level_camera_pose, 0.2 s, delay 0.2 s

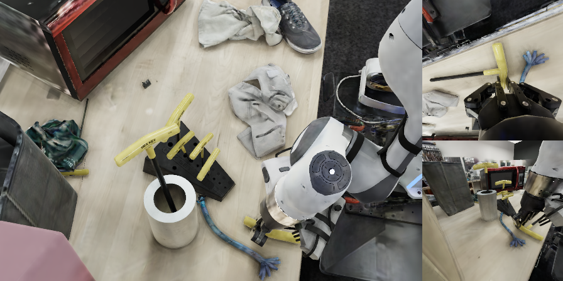R 98 1012 379, -23 97 11, -49 -2 -87, 20. Camera 1026, 0 86 51, 100 1 0
R525753345477597511451498413020

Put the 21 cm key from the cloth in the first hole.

R525735345477597510450497413000
